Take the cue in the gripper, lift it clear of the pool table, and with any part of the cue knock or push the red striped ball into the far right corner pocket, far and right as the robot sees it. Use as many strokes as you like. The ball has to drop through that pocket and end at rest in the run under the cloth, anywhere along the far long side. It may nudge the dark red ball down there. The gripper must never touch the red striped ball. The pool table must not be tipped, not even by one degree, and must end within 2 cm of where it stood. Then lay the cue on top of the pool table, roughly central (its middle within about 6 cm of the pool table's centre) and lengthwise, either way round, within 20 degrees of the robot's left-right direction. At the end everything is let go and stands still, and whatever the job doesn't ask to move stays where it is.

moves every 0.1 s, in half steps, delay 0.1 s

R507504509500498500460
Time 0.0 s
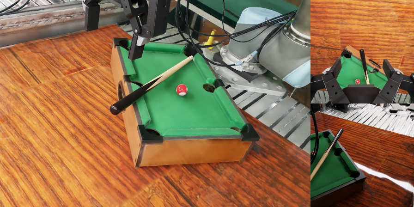C538 R492556347500600498575499434087

R514508519502498500460
R519510528502496498460
R521512534
R524512538504496498463
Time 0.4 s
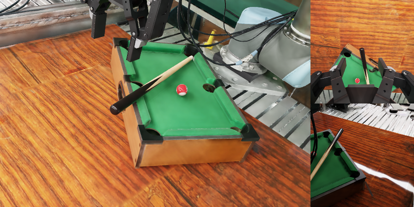C538 R493557349500600498576499435062

R526514538504496498479
R526514538504496498486
R526516540504496498486
R526516540
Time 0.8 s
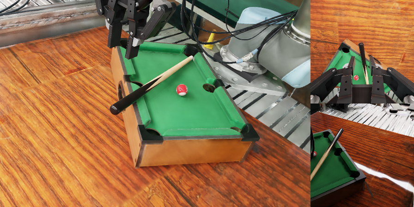C538 R496559353502600500577499436033

R526518540504496498500
R526518538
R524518538504496500500
R524520538
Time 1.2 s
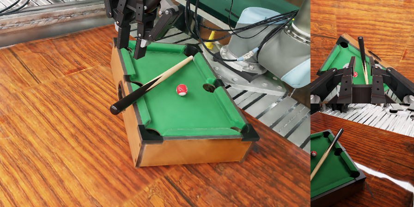C538 R499561358503600501578499437033

R524518538504496500500
R524520538
R524520538504496498500
R524522536504496498500
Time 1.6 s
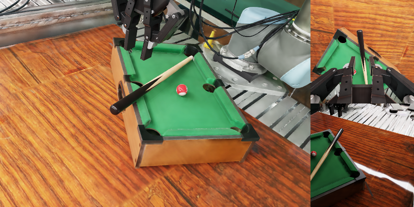C538 R502563362503600503579499438033

R524522536504494498500
R524522536502494498500
R524522536
R524522536502496500500
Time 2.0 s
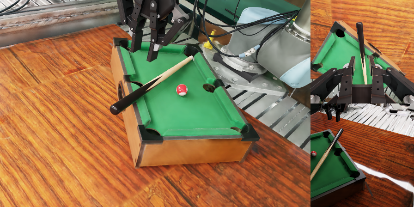C538 R505566367504600505580499440033

R524524536504496500500
R524526536
R524526536504496498500
R521526534
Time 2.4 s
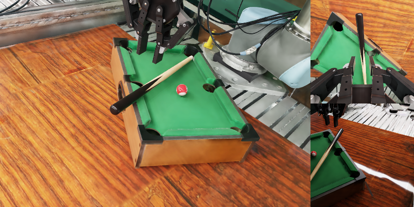C538 R508569371505600506581500441033

R521526534504496498500
R521526532504496498500
R521526532504496498500
R517520527
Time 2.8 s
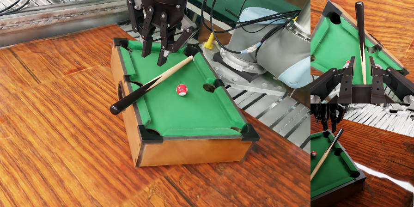C538 R511572375506600507582500443033

R514520523502496500500
R512520521
R510520519502496500500
R510520517
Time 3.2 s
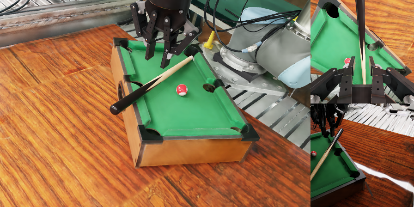C538 R513575378506599509583500444033

R510518515504496498500
R507516513
R507514513
R507514511
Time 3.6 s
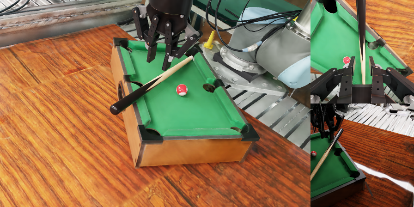C538 R514577380507599510583500445033

R507514511
R505512510502498500500
R505510510
R503508508
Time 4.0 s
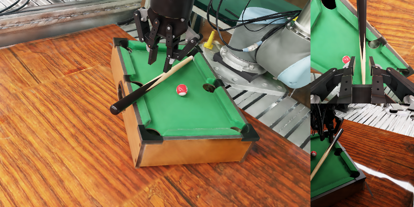C538 R515579381507599511584500445033

R503508508
R503506506
R503506506500498500500
R503506506
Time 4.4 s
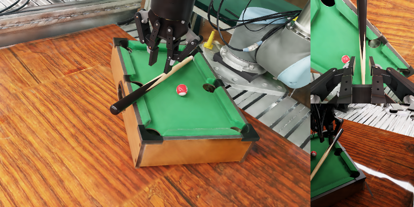C538 R516580382507599511584500446033

R503506506
R503506506
R503506506502498500500
R503506506
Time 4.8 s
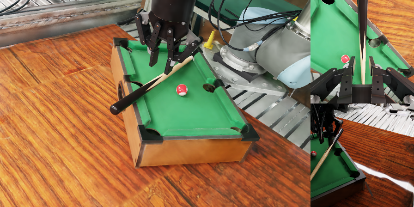C538 R516581383507599511585500447033

R502506504
R502506504
R502506504
R502506504
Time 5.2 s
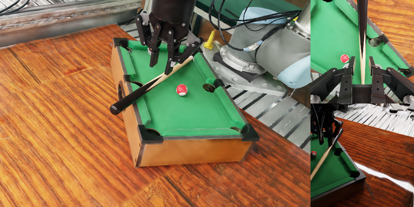C538 R517581383508599512585500447033

R500504502
hold
hold
hold
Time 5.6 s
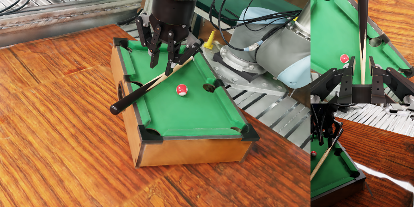C538 R517582384508599512585500447033

hold
R500506502
R500514502
R500520502
R500524502
R500524502
R500524500
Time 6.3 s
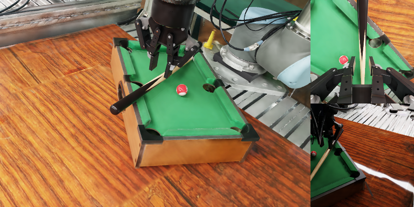C538 R517584384507599512585500447033

R500524500
R500522500
R500520500
R500518500
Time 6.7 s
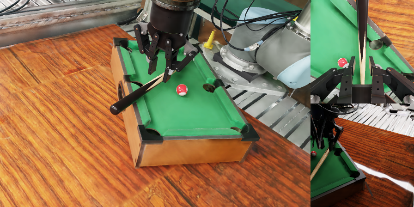C538 R517587384507599512585500447033

R500516502
R500514502
R500512502
R500510500
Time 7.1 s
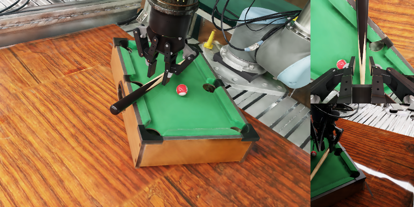C538 R517588384507599512585500447033

R500510500
R500510500
R500510500
R500510500
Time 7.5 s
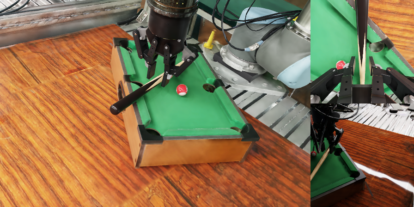C538 R517590384507599512585500447033

R500510500
R500510500
R500510500
R500510500
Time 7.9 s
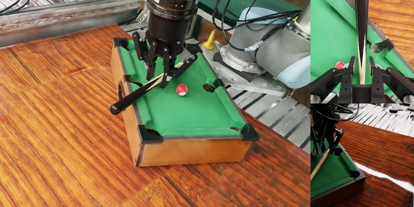C538 R517590384507599512585500447033

R500510500
R500510500
R500508500502498500467
R500506500502498500467
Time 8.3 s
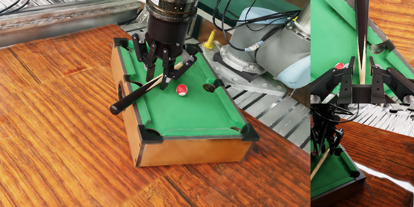C538 R517591384507599512585500447033

R500504500502498500467
hold
R502502500500500498483
R502502500500500498485
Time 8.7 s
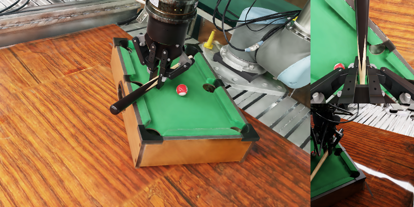C538 R516592384507599513585501448015

R502502500500500498485
R502502500500500498485
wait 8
R502488500
R502476500
R502464500
R498456498
R498450498
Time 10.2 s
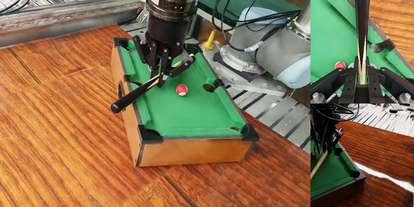C538 R517590384508599513585500448015

R500460498
R497464488498504502490
R494468478498506502490
R489470471496510502490
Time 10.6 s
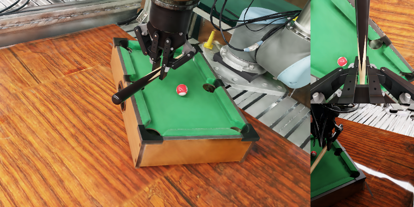C538 R517586384508599513585500448015

R488472463496512502490
R486474461496512502490
R486474459496512502490
R489480467498510500490
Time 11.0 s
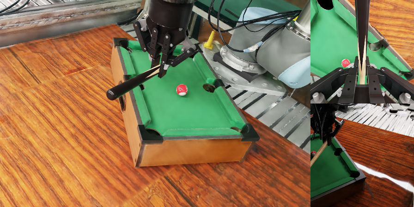C538 R515582380507599511583500444015

R489482465498510500490
R488484463498512500490
R488486459498512502490
R488486457496514502490
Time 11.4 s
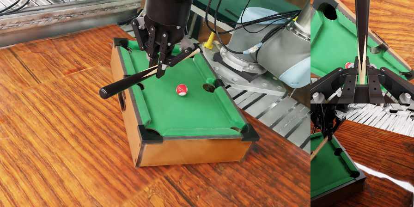C538 R514580376507599510581500441015

R488486455496514502490
R485484453496514502490
R488488463496512502490
R488490463496512502490
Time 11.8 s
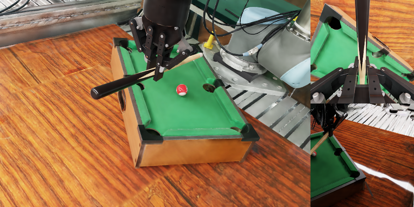C538 R512579371507599509577500436015

R488492461496512502490
R486492457496514502490
R486492455496514502490
R486494455498514502490
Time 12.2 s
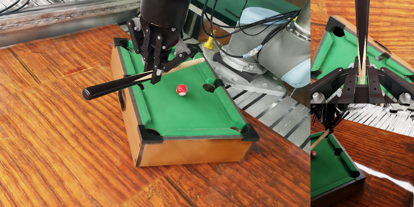C538 R511578367506600507574500433015

R486494457498514502490
R488494461498512502490
R491496471498510502490
R491498473498508502490
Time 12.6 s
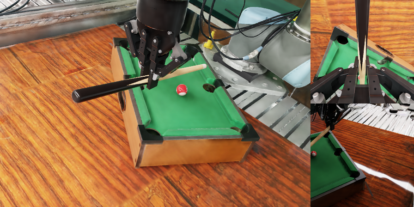C538 R509577362506600506570500429015

R494502476498508502490
R494504476498508502490
R494504476498508502490
R494504478498506500490
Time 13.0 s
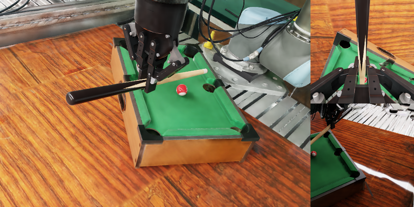C538 R508578359505600506568501427015

R494504478498506500490
R494504480498506500490
R494504482498506500490
R496504484
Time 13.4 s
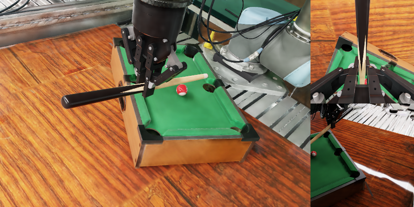C538 R508578357505600505566501425015

R496504484
R497502486498504502490
R497502488
R497502488
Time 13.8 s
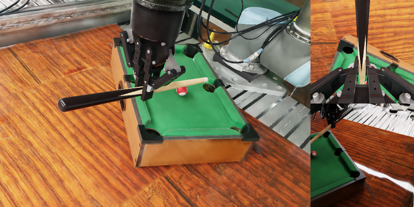C538 R507579355505600504565500424015

R497502490498504500490
R497502490
R497502492
R497502490500504500490
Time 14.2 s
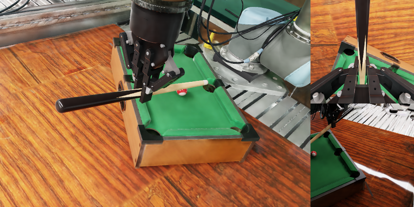C538 R507579354504600504564500423015

R497500490
R497500490
R497500490500504502490
R497502490
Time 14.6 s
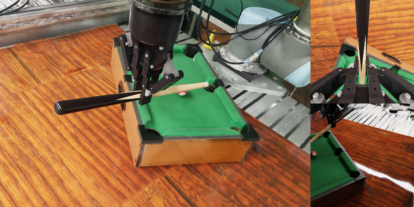C538 R507580353504600504563500422015

R497502492
R497500494
R498500496
hold
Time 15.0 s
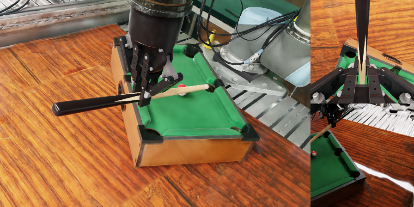C538 R507580352504600504562501422015

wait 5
R500512500
R498524500
R498534502
R497542506
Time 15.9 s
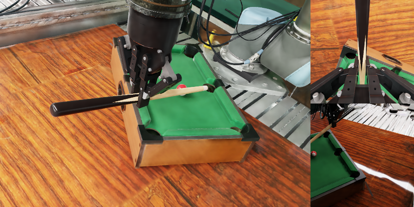C538 R506581351503600504562501422015

R493542511
R486534519
R481524528
R483514528
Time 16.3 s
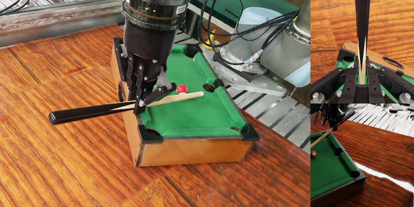C538 R505585352503600504562501422015

R481508532498498500490
R479504536498496500490
R478502538498494500490
R481500534500494500490
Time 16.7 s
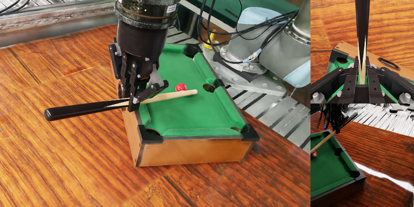C538 R503586356503600503563501422015

R479500536500492500490
R480500538500492500490
R478500540500492500490
R479500536500494500490
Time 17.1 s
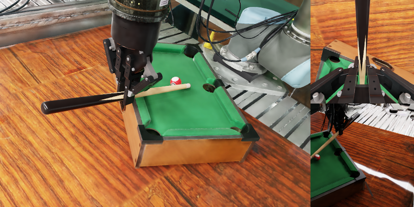C538 R500586360503600503565500424015

R477500536500494500490
R477500536500492500490
R477500536500492500490
R479500536500492500490
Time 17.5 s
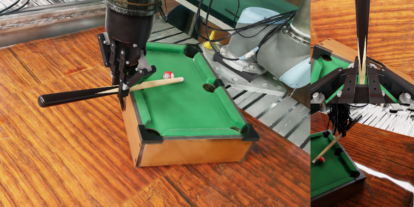C538 R497586364503600503567500426015

R481500534500492500490
R481500530500494500490
R483500528500494500490
R484500526
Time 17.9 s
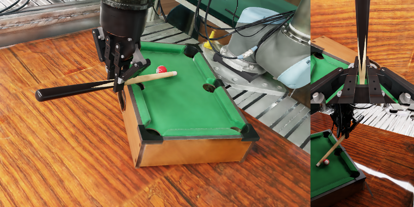C538 R495586368503600503569500428015

R486500523500494500490
R488502521
R490502519
R492500517500496500490
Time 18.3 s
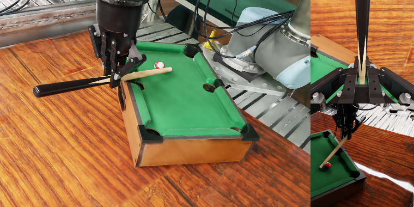C538 R493586371503600503571500429015

R491500515
R491500515500496500490
R493500513
R493500513
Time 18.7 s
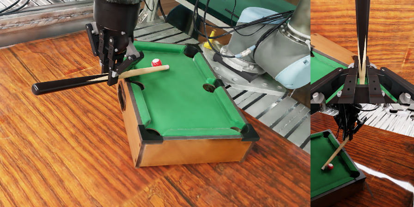C538 R492587372503600503572500430015

R495500511500496500490
R495500511
R495500511
R495500511
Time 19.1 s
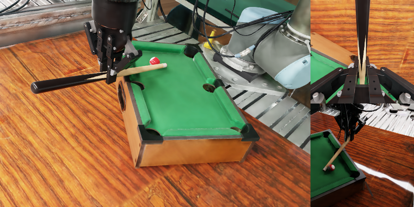C538 R491586373503600503573500431015

R495500511
R497500508500498500490
R497500508
R497500508
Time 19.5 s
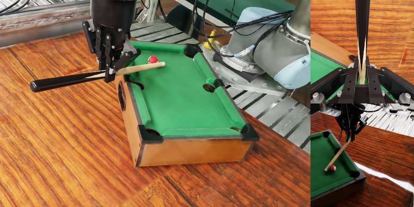C538 R490586374503600503573500432015

R497500508500496500490
R497500508
R497500508
R497500508
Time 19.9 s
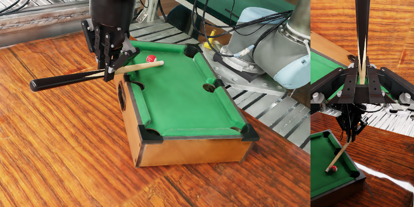C538 R490586375503600503574500432015

R499500506
R499500506
R500500504
hold
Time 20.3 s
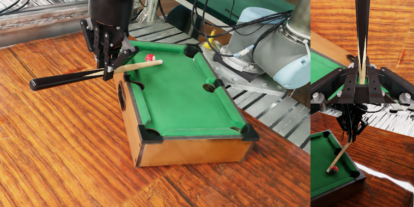C538 R489586376503600503574500433015

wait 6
R512500495500492500490
R521500492502486500490
R527500491502484500490
R535502489502480500490
R541502488500476500490
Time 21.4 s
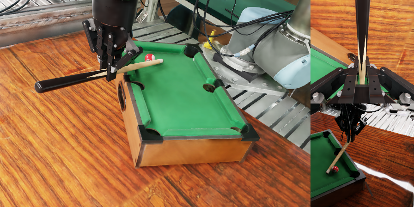C538 R491586375503600504576500435015

R541502490500478500490
R526500496500482500490
R508500501500488500490
R491496511498494502490
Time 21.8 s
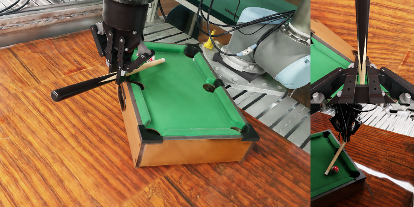C538 R495587374503600504582500443015

R478494518
R472490523494498503490
R468486523492500505490
R466482521489500507490
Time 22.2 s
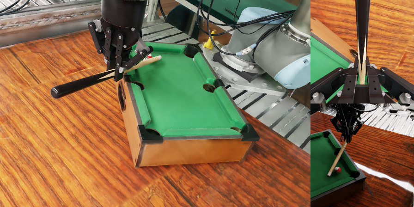C538 R494586376502600504583501445015

R464478522489500507490
R469480517491500507490
R469480517489500507490
R469478515489500507490
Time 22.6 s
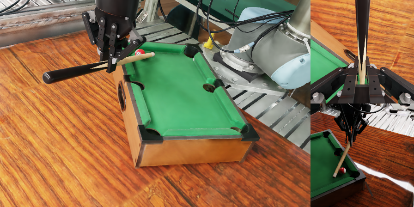C538 R489584379499600499583501445015

R468478517487500507490
R471480513489500507490
R469480513489500507490
R469480513489500507490
